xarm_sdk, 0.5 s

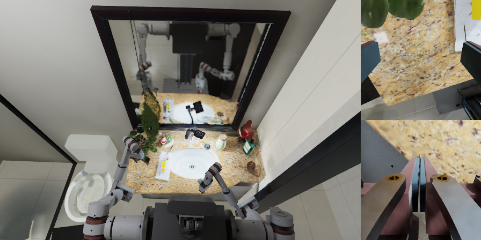R 279 -116 34, 0 0 -100, 70 -72 0, 1. L 427 304 121, -3 -14 -99, -25 -96 14, 77. Camera -84 33 1395, 57 2 -82, 4 -100 1
right.set_servo_cartesian([278.7, -115.6, 34.5, -179.9, 0.0, 44.2])
right.set_gripper_position(14)
left.set_servo_cartesian([427.4, 303.7, 121.5, 172.0, -0.2, -14.8])
left.set_gripper_position(839)

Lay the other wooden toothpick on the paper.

right.set_servo_cartesian([317.0, -63.2, 38.9, -176.8, -0.8, 31.3])
right.set_gripper_position(0)
left.set_servo_cartesian([427.3, 303.7, 121.4, 172.0, -0.2, -14.9])
left.set_gripper_position(850)
